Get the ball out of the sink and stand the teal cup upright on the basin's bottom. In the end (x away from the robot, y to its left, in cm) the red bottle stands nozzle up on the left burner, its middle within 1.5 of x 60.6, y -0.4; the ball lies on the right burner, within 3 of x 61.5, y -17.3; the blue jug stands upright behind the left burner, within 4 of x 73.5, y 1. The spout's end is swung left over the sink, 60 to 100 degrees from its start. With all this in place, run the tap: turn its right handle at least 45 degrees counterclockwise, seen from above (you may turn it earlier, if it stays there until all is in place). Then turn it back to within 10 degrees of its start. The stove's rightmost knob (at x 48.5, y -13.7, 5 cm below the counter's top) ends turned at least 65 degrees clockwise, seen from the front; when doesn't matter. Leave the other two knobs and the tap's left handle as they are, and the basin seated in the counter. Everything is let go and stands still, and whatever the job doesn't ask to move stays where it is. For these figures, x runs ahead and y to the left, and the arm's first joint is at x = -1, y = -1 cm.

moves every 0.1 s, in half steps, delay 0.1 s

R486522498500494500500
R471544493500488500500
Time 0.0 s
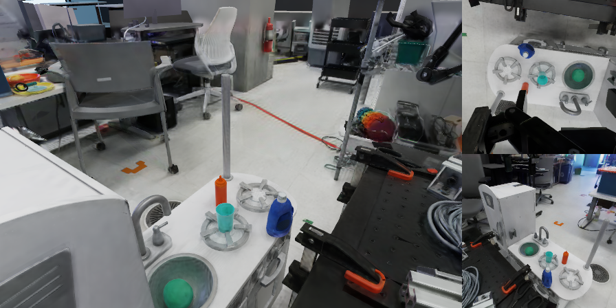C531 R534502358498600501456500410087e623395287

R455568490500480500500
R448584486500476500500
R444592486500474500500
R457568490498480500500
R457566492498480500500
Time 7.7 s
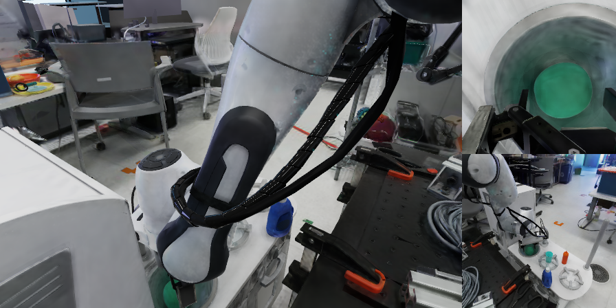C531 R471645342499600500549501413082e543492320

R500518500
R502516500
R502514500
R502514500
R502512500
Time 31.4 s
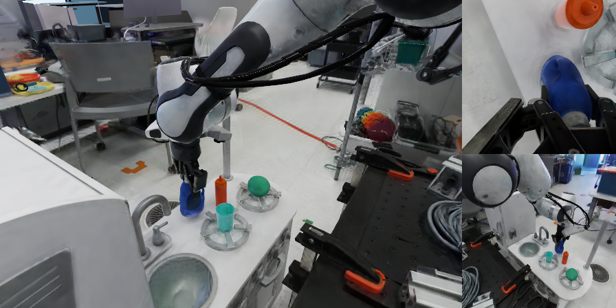C531 R473619398504600499560497420041e555494339

R497494504
R500496502
hold
hold
R502500498
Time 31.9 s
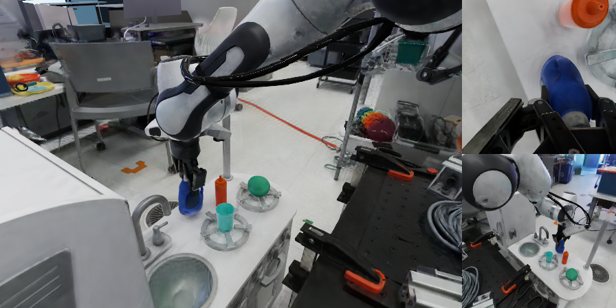C531 R472619399503600498560497420041e556496339

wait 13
R500504500
R500510500
R500510500
R500512500
R500514502
R497514504
R497516504
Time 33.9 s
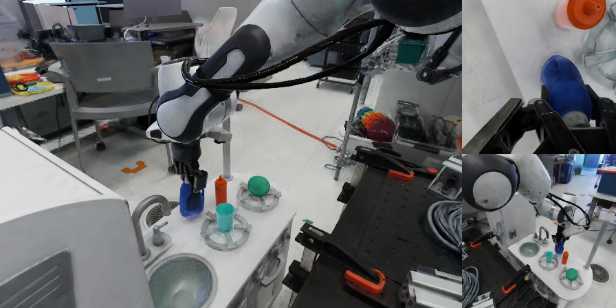C531 R473620398504600498560496420041e556496339

R495516505
R495514507
R493512507
R491508506
R491506504
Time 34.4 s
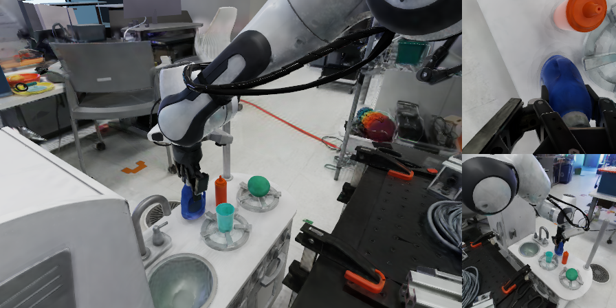C531 R473622398504600498559496420041e556498339

R491504504
R491504504502500502540
R489502504502500502540
R489500506502500502540
R491496506502500502536
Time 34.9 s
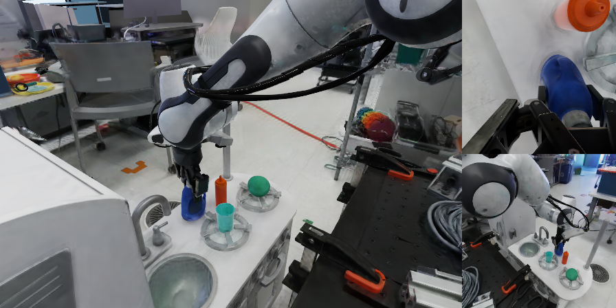C531 R473623398504600498560496420052e556500338

R495496505500500502528
R498498502500500500519
R500498500500502500511
hold
hold
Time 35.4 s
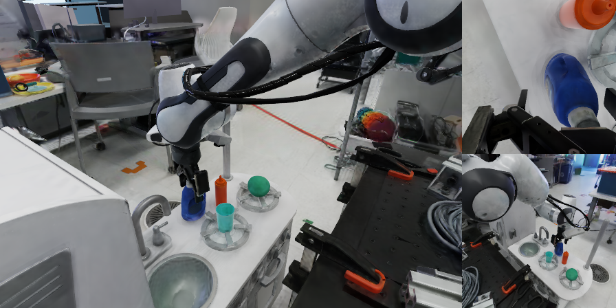C531 R472622399503600498560497420084e556502337

hold
hold
hold
hold
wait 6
R502496502
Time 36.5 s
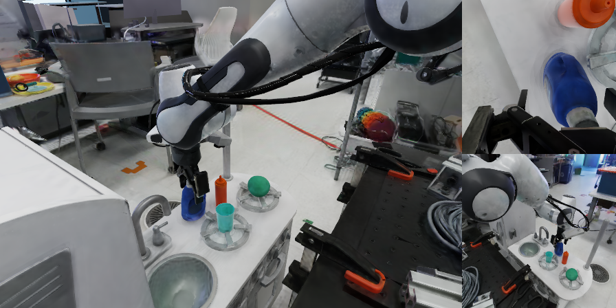C531 R472623398503600498559497420084e556502337

R502496502
R502498502
R504498503
hold
hold
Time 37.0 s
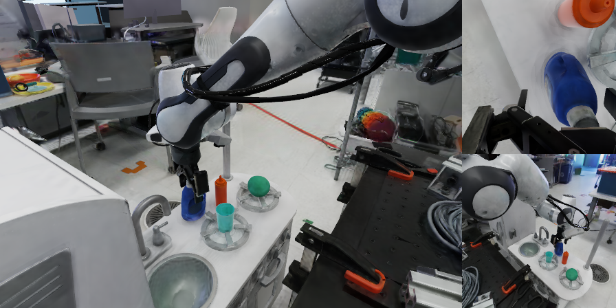C531 R472622399503600498559497419084e556501338

hold
R500478500
R500456500
R500430500
R504410499
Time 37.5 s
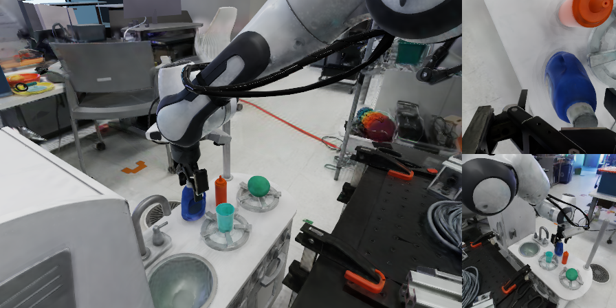C531 R471620399502600499559498419084e556496339

R527396485
R548390468
R574422448498502498494
R601462427497504495494
R623506404493504493500
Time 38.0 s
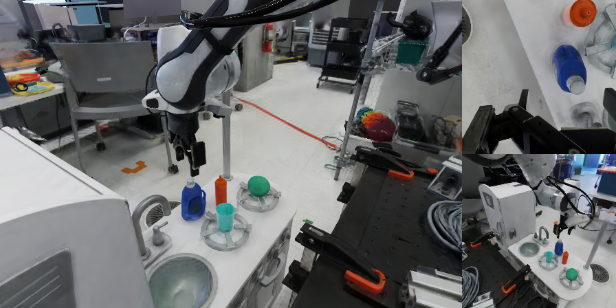C531 R471601401498600502557502418080e556474343

R606532407494502491500
R588538420
R557528443500500500500
R540518458
R530514469504500503500
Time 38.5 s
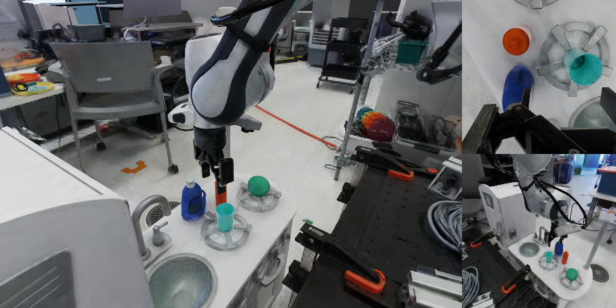C531 R489607388502600498553497415078e558460344

R518510477
R509508481504498503494
R501506486504496503494
R496506489504496503495
R494506491
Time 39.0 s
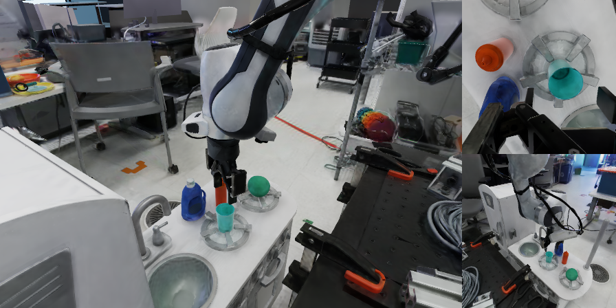C531 R496610384501600498551498414071e559458343

R492508490
R492508490
R489508492504496503500
R485504495
R480500498504494503500
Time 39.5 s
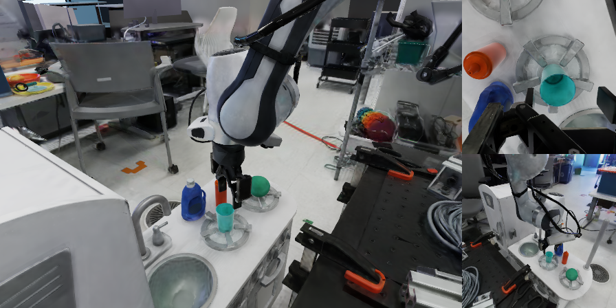C531 R499612383501600499550498413072e559458344

R476498500504494503500
R476498500502494502500
R478498500
R480500498
R484502501
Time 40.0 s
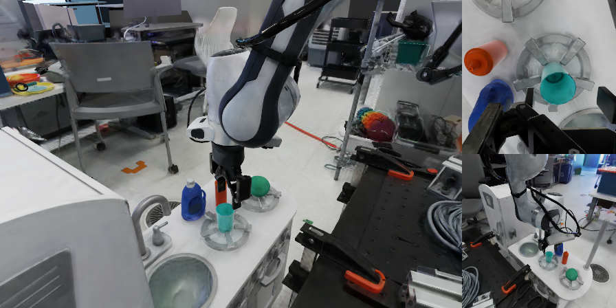C531 R498612382500600500552500414072e559458343

R489504502
R496506501
R500508502
R502508500
R502508500
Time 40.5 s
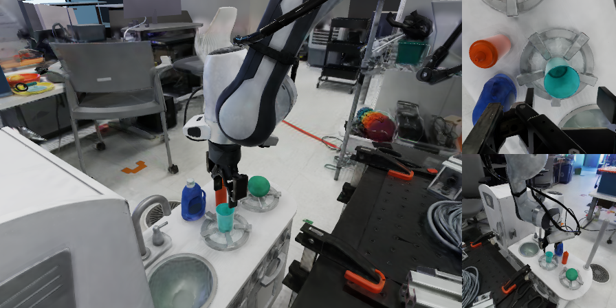C531 R496611382499600500552500415072e559458343

R502506500
hold
hold
hold
hold
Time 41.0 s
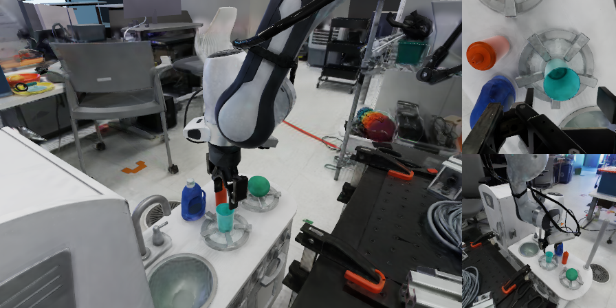C531 R496612383500600500552500415072e559459344

hold
R500516498
R500532498
R500534498
R498540500
R495538503
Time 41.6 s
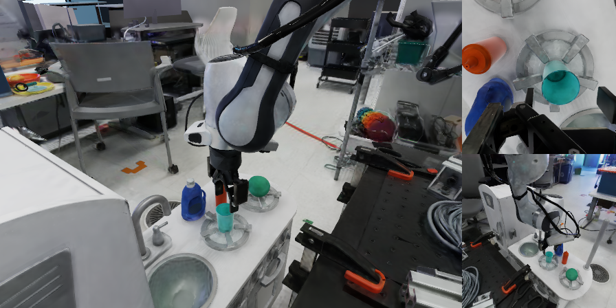C531 R497615382500600499552499414072e559461344

R495530505
R493528505
R495524505
R495518505
R495516505
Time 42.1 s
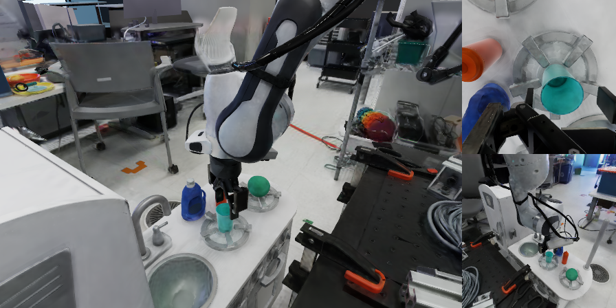C531 R497620382501600498552498414072e558466345

R495514505
R495514505
R495514505
R495514503
R495516503
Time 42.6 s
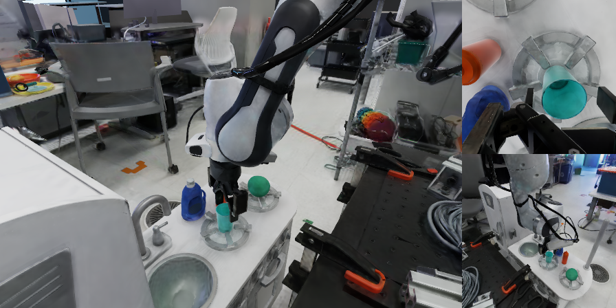C531 R497622382501600498551498414072e558468345

R495512503
R495508503
R495506503
R495504503
R495502503504498501460
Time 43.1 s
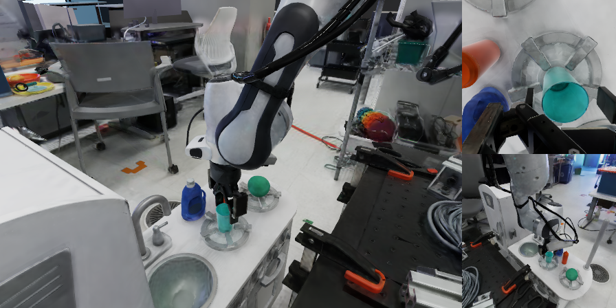C531 R497624382501600498551498414072e558469345

R495502503504498501460
R495502503504498501460
R497502504504498501460
R499502504504498501460
R502502502502498500460
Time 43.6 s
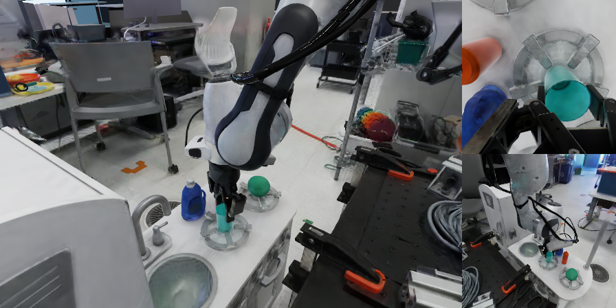C531 R496624382500600499552499415049e558470345

R502502502502500500460
R504502503502500500460
R504502503
R504502499
R504502499
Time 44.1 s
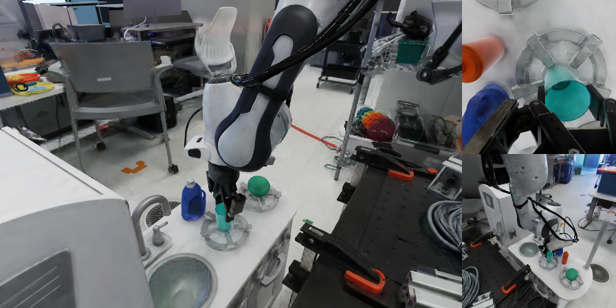C531 R496624382500600500553500415049e557469344

R504502499
R504502499
R504502499
R504502499
R504502499
R504502499
R504502499
R504502499
R504502499
R507492497
R509482496
R509464496
R509446496
R493438472498506500490
R477432447498508500490
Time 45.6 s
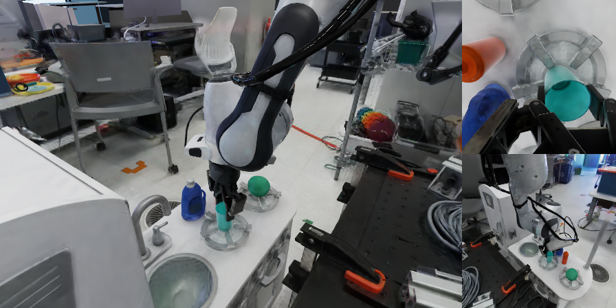C531 R496623383500600501553501415049e557468343

R471436434498510498490
R464450416496512497490
R464462408496516497490
R464472406496518497490
R477478427496516497490
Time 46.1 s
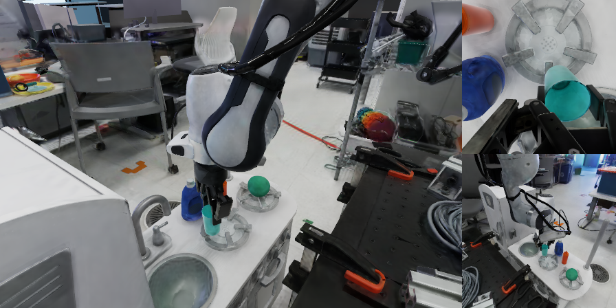C531 R487617372499600501548502412049e553463338

R476484429496518497490
R474488430496520497490
R467492423496520497490
R473494434498516498490
R471508434498516498490
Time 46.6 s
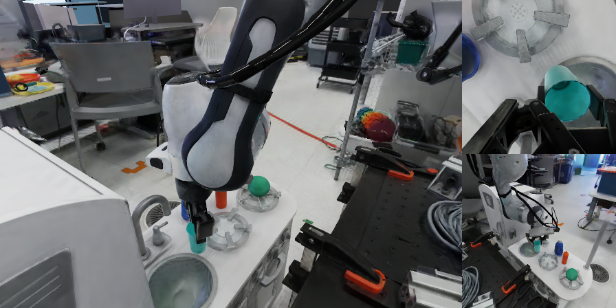C531 R480617358499600501539501408049e548463330

R469524435498518498490
R461538432496522499490
R466534449496518499490
R472548464498512500490
R481554482498508500490
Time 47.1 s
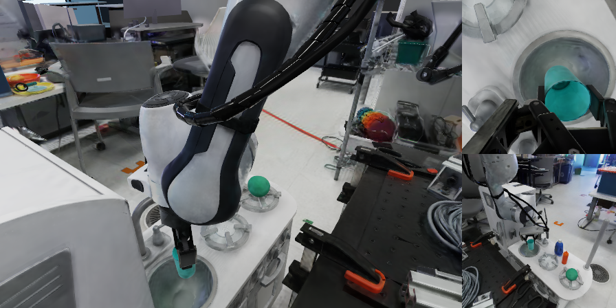C531 R475622346500600501531501405049e543467323

R483558491498506500490
R485556493
R485542493
R485534495
R487526496
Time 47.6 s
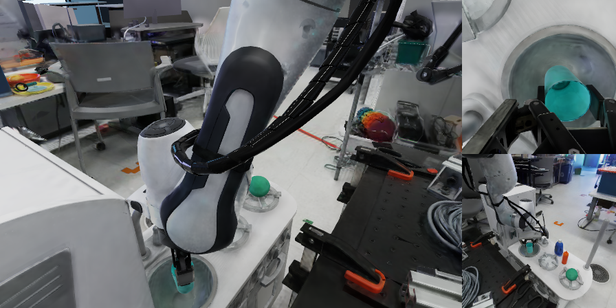C531 R474632344500600501530501405049e542477321

R486520498
R488518498
R491518496
R492518497
R493518495
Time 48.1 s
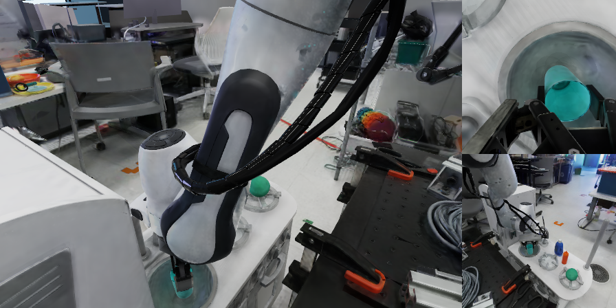C531 R474636344500600501530501405049e542482321

R492512497
R492506497
R492500497
R495498495
R495496495
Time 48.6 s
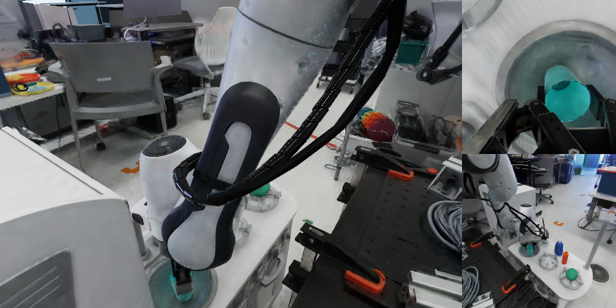C531 R473639344499600501530501405049e542484321

R497496495
R501498496
R503498496
R504500499
hold
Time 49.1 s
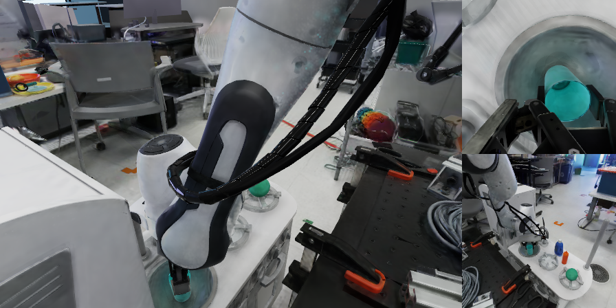C531 R472638344500600500528500404049e542484321

hold
hold
hold
hold
R500504500
R500510500
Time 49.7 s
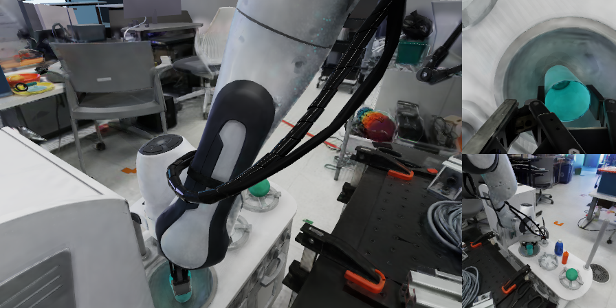C531 R473638344500600500528500404049e542484320

R500512500
R500514500
R498516500
R498514502
R498514502
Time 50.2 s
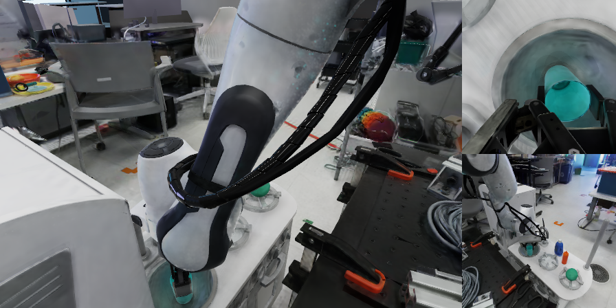C531 R473640344501600500528500404049e542486320

R498514502
R498510502
R498508502
R498504502
R498502502
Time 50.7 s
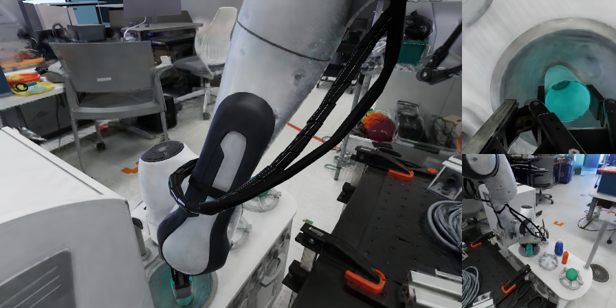C531 R473641344500600500528500404049e542487320

R498502500500500500527
R498502500500500500527
R498502500500500500527
R498502500500500500522
R500502500500500500513
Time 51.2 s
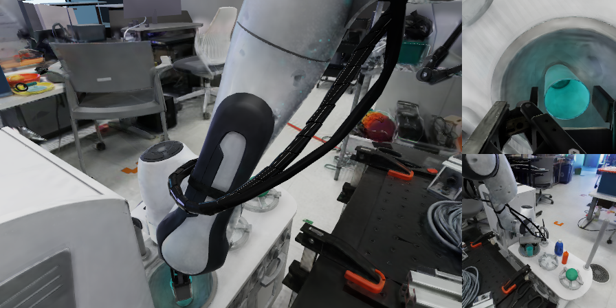C531 R473641344500600500528500404067e542488320

R500502500500500500505
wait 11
R502474502
R501448504
R509410520
R518376534498498500500
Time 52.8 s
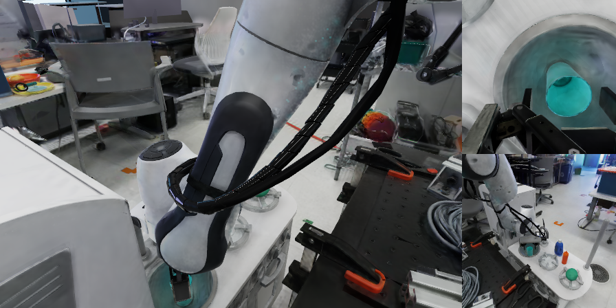C531 R471640345500600500528501404076e542486321

R534358557498496498500
R548352572498494498500
R559356578497494495500
R563364578497492495500
R562392572496492497495
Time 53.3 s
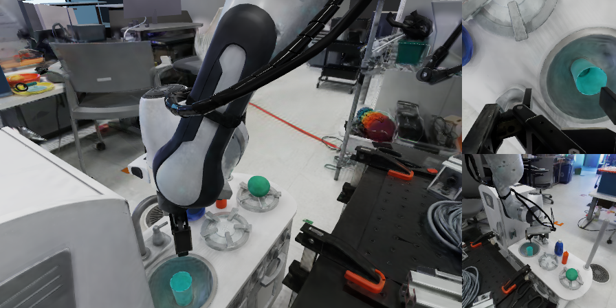C531 R473619359499600501530502405076e545469327

R559416568496492497495
R554438563496492497500
R549456564498492498500
R544466569498492498500
R542470573500492498500
